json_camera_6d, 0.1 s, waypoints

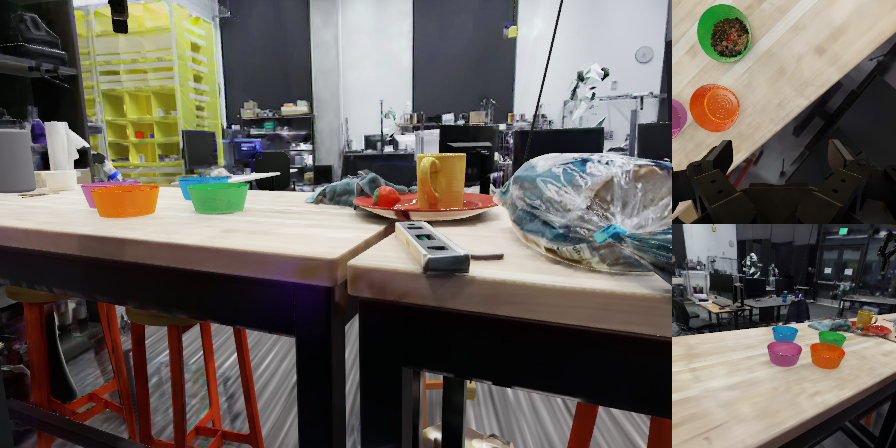R -317 -296 636, 2 98 20, 43 17 -89, 85. Camera 131, -1 -98 -19
{"arm": {"position": [-0.317, -0.296, 0.636], "rotation": [0.902, -0.098, 0.420, 0.431, 0.171, -0.886], "gripper": 0.085}}

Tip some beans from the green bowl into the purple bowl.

{"arm": {"position": [-0.293, -0.282, 0.667], "rotation": [0.851, -0.096, 0.516, 0.525, 0.182, -0.831], "gripper": 0.085}}
